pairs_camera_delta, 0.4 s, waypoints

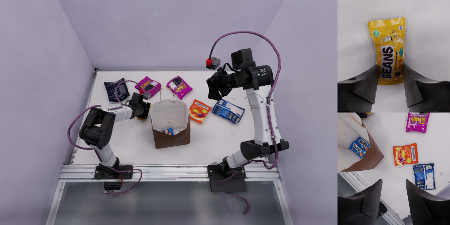R 199 -91 753, -50 1 87, 65 -65 38, 49. L -166 10 1085, 17 -7 98, 95 27 -15, 47. Camera 969, 1 -49 -87

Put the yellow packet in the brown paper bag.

R: position x=+0 y=+0 z=+0 rotation rx=+0.1 ry=+0.0 rz=+0.0 grip=-1 | L: position x=+0 y=-14 z=-24 rotation rx=+0.1 ry=+0.0 rz=+0.0 grip=-6
